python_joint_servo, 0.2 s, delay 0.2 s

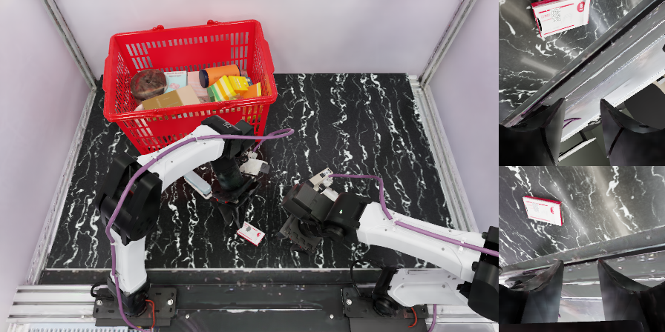R joints 58 69 48 -47 6 90, 130 -70 105, 29 24 -93, -50 -79 -36, 39. L joints -39 112 88 -76 29 -2, 177 59 114, -41 -28 -87, -46 -76 47, 40. Camera -170 13 957, 51 1 -86, 0 -100 -1
right.servo_j([1.006, 1.213, 0.831, -0.820, 0.110, 1.575])
right.gripper.move(0.039)
left.servo_j([-0.684, 1.947, 1.534, -1.331, 0.500, -0.037])
left.gripper.move(0.040)

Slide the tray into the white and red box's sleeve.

finish()
